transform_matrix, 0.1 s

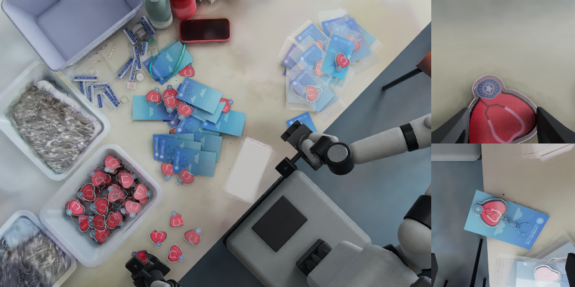R 307 -183 178, 0 -1 -100, 100 0 0, 89. L 407 400 18, 68 -1 -73, -3 -100 -1, 47. Camera 424 63 1536, 5 -6 -100, -71 -70 0
right matrix: -0.003 1.000 -0.005 0.307 1.000 0.003 -0.009 -0.183 -0.009 -0.005 -1.000 0.178; gripper: 0.089
left matrix: 0.734 -0.026 0.678 0.407 -0.024 -1.000 -0.013 0.400 0.679 -0.007 -0.735 0.018; gripper: 0.047

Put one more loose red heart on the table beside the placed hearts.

right gripper: 0.090
left matrix: 0.728 -0.030 0.685 0.409 -0.026 -1.000 -0.017 0.399 0.685 -0.005 -0.728 0.018; gripper: 0.037
